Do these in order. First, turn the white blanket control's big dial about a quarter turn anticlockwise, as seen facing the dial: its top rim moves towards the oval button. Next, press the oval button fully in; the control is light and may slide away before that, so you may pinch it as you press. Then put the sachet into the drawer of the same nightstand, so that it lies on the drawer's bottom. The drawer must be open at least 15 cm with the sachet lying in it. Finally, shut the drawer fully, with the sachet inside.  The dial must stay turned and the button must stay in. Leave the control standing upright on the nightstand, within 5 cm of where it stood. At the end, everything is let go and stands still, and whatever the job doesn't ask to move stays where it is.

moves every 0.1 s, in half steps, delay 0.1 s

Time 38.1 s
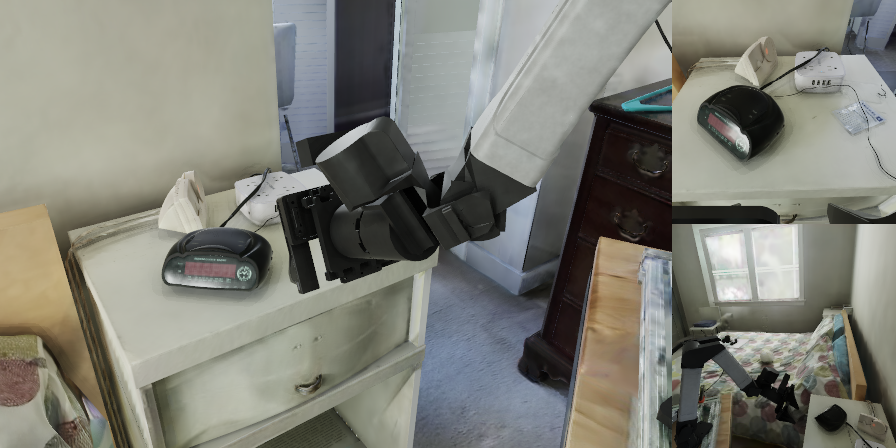C529 R492592385448548571581500559074

R513612484493494490500
R515588484493494490500
R518586487494496492500
R511586491494496494500
R516604493494496492500
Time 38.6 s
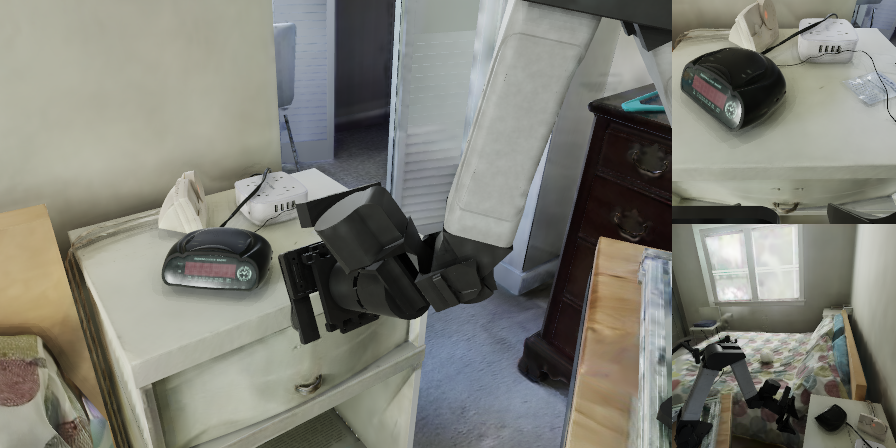C529 R492608384448549570580500560074

R514584491494496492500
R503574494494496494500
R493572499
R493584501
R508574500494496494500
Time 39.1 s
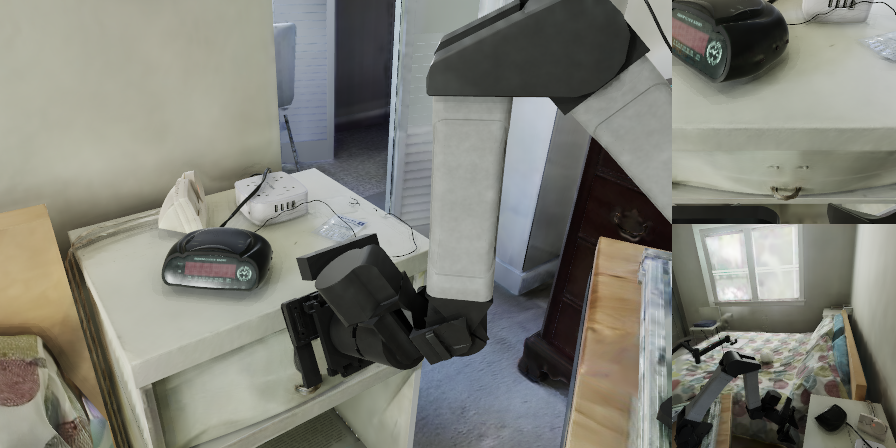C529 R492624384448551569579499561074

R511566500496498493500
R501552501
R499550499
R506546500
R508542497
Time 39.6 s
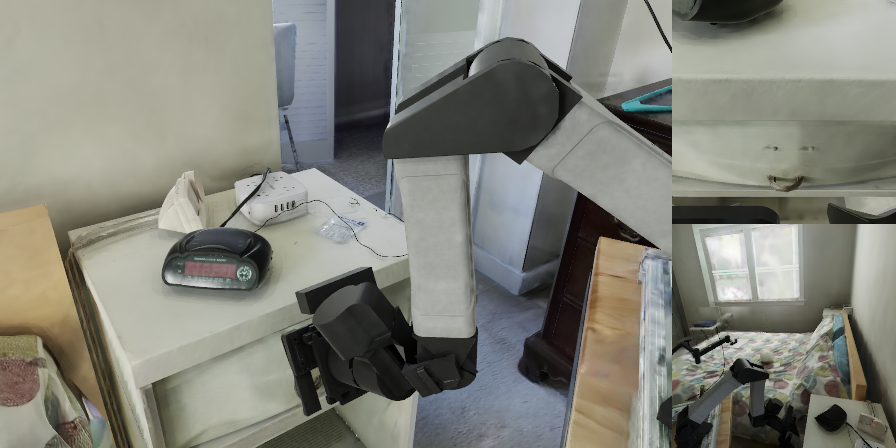C529 R492635385449552568579498561074

R507536499
R507532499
R507530499
R508530500
R510530499496496496500
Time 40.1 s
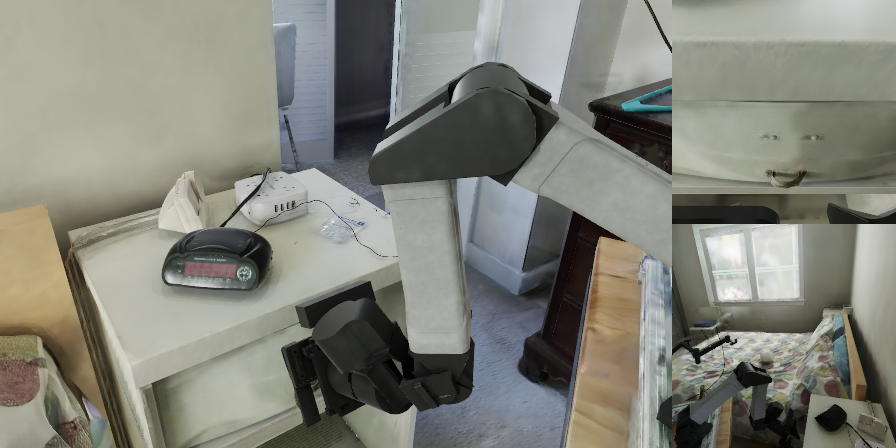C529 R491640385449552568580499561074

R508526497496496496500
R508520497497496497500
R507514496
R508514494
R510514496497496494500
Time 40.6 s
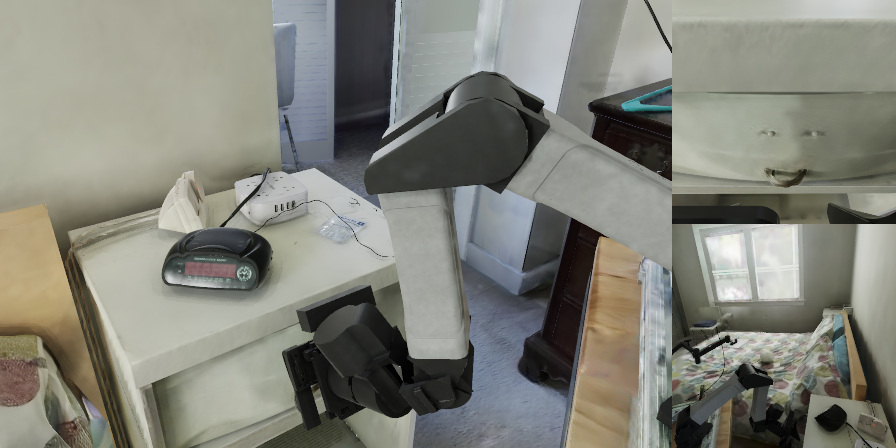C529 R491642385449552568580499561074

R510514496497496494500
R510514496
R508510497
R506506497
R504502499
